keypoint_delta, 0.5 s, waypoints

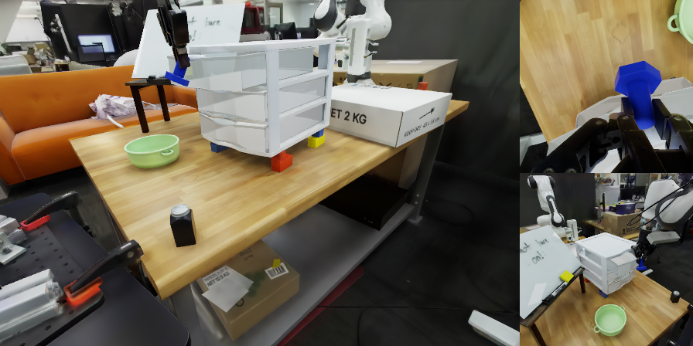R -164 31 584, 6 99 11, -49 -7 87, 22. Camera 315, -2 46 89, 100 5 0

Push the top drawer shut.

R542504551505496525526499486
